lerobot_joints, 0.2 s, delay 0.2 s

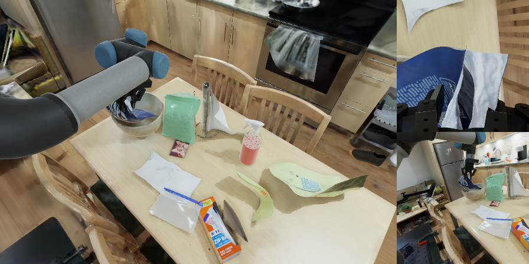R joints -163 -44 54 -83 -80 117, 637 375 264, -33 9 -94, -92 19 34, 36. Camera 298 -327 917, 49 45 -75, 67 -74 0
{"j1.pos": -163.4, "j2.pos": -43.7, "j3.pos": 54.0, "j4.pos": -83.2, "j5.pos": -79.9, "j6.pos": 116.7, "grip.pos": 42}

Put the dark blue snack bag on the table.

{"j1.pos": -163.8, "j2.pos": -46.8, "j3.pos": 44.4, "j4.pos": -71.5, "j5.pos": -80.4, "j6.pos": 118.3, "grip.pos": 0}
